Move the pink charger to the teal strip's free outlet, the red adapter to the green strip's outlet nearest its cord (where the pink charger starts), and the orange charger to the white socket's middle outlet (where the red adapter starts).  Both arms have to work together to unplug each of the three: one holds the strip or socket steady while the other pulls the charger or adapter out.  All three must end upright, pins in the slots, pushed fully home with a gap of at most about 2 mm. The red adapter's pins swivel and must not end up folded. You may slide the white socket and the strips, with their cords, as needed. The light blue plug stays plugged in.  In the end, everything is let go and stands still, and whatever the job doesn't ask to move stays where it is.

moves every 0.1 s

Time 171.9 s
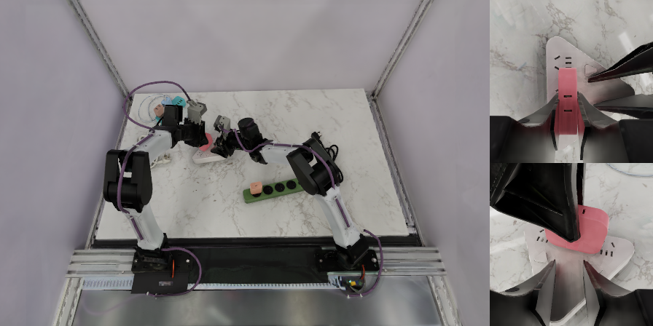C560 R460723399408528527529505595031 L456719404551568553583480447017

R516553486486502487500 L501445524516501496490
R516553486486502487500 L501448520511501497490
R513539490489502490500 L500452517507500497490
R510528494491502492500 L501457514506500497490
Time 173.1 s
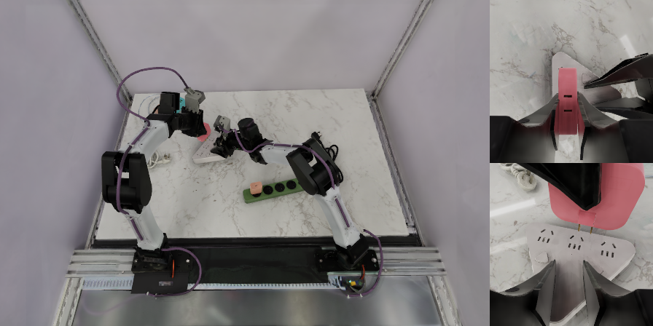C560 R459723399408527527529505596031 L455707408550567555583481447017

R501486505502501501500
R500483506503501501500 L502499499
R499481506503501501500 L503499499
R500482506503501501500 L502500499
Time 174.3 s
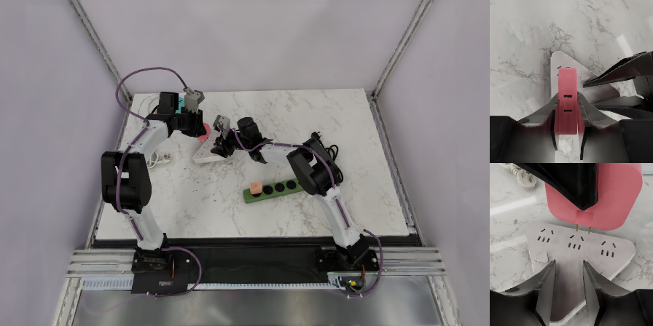C560 R460723399408529526529505595031 L455707408551567554582479447017

R499484505504501502500
R499484505504501503500
R498485505504500503500
R498485505504500504500
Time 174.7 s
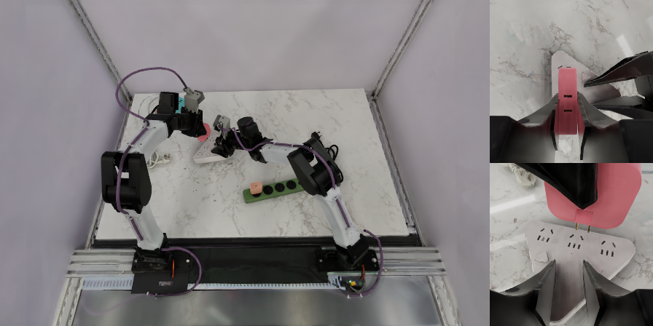C560 R460723399409530527530505595031 L455707408551567554582479447017

R497485505504500504500
R497485505504500504500
R497486504504500504500
R497486504504500503500
R497486504503500503500
R497488503503500503500
R498490502502500502500
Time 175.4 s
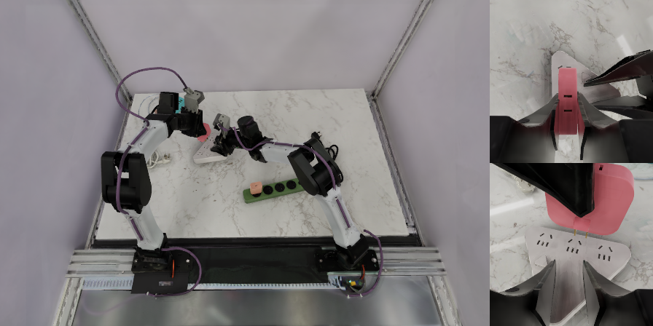C560 R460721400408528528530504595031 L455707408551567554582479447017

R498494501
hold
hold
R501503499
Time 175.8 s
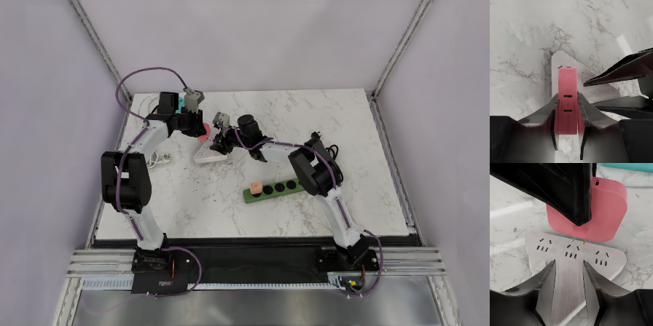C560 R459719401408526528530503595031 L455707408551567554582479447017

R501504499
R501504499
R501504499
R501504499
R500503499
R500503499
R500503499
R507493497 L498499498
R512484496 L496498496
R521473492499501500500 L494497493
R528466488 L492497491
R529472486497501500500 L492496489
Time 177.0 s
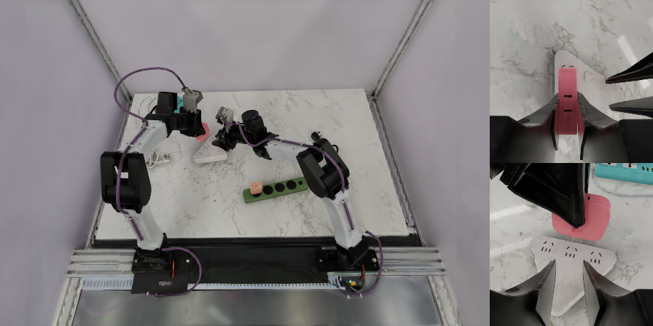C560 R464708400408524530532501595031 L454707408551567554583479448017

R533484482494505500500 L492495486
R536499477490508499500 L493493484
R538510474487510499500 L494492483
R540508477488514501500 L494492482500503499490
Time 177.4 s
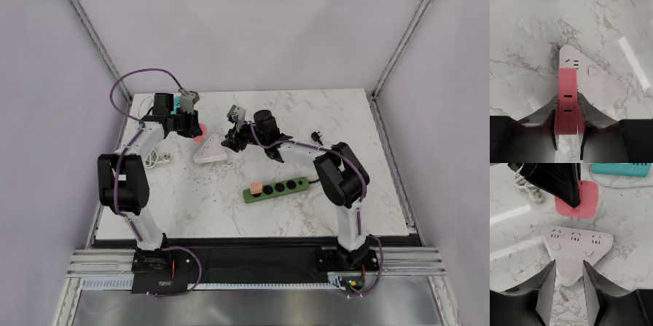C560 R474703393410526534537506593031 L451706406550567556584480449017

R542504481489517502500 L494493481500503499490
R541503482490518503500 L494495481499503499490
R541501484491518503469 L495495478499504500490
R542503484491518503469 L496494476499504500490
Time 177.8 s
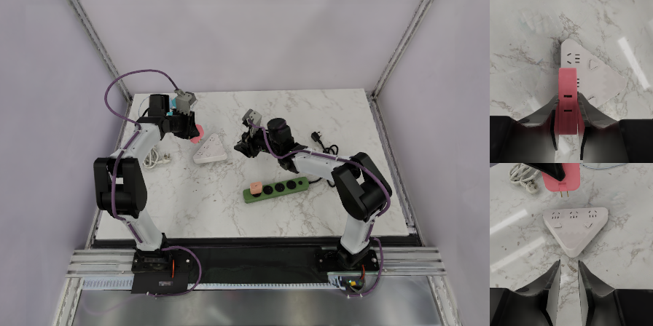C560 R486701386415528545550514585010 L449705404550566556583480449017

R545508483490518503481 L497494473500505500490
R533510489492513502500 L498495476499504500490
R532512489492513502500 L511496476500507500490
R534513488491513502500 L523497475500509501490
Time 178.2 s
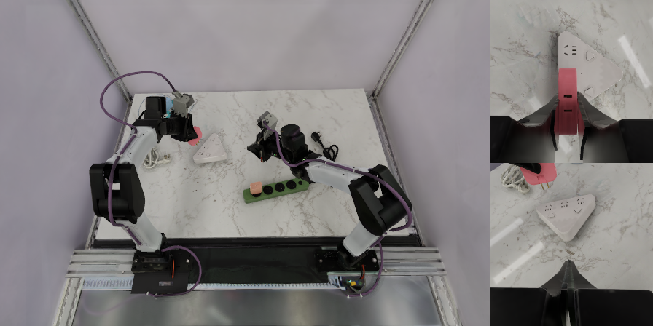C560 R497699382421528555560519577000 L448704400551566555583480447017

R542519481489514502500 L533500470501511501490
R533515486491511501500 L529499474501510501490
R533514486492511501500 L531497477502510501490
R535518484490512500500 L531496481503509501490
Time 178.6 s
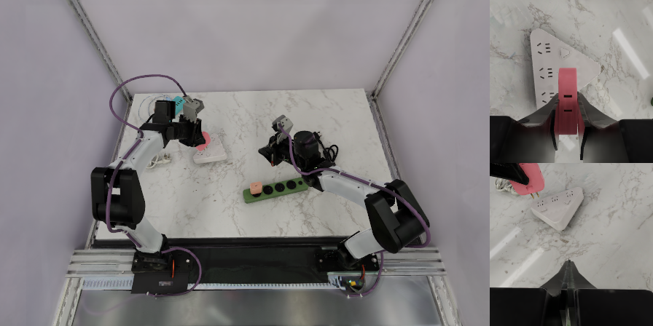C560 R506697379426526561567523571000 L456704395555566551578480441017

R544526478487513500500 L537498479503511502490
R535523483489511500500 L530499481503509502490
R534521483489511500500 L528498482504508502490
R535525482488511500500 L526498483504507502490
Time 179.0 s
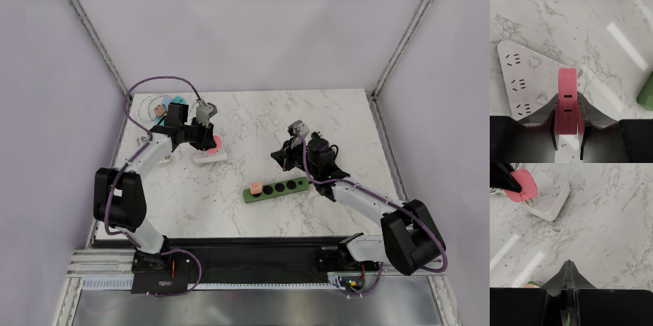C560 R517697374432527568573528562000 L467704390560566546571481432017

R543530477485513499500 L532498481504508503490
R534527482487511499500 L526498484504507502490
R533525481487510499500 L527498484504506502490
R534528479486510500500 L525498484504506502490
